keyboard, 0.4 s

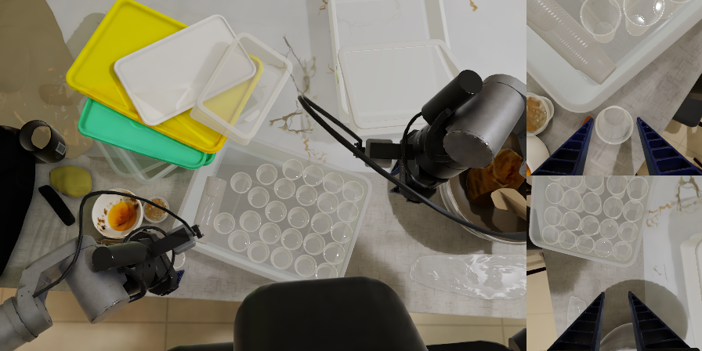R 240 899 206, -26 96 -8, 10 11 99, 33. L -180 1032 75, 32 93 18, 49 0 -87, 57. Camera 1068, 0 97 23, 100 0 0

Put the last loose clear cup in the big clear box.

R> x1 L> d1 f2 x19
